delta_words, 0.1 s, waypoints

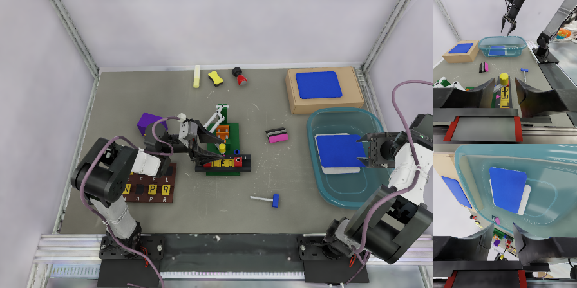R 421 814 431, 1 86 50, 1 50 -87, 49. L -18 802 438, 100 -5 -2, -2 0 -100, 52. Camera 959, -3 87 49, 100 4 0

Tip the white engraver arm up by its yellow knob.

R left 1 near 1 tipaway 0 close 1 L up 3 away 3 tipaway 1 close 1
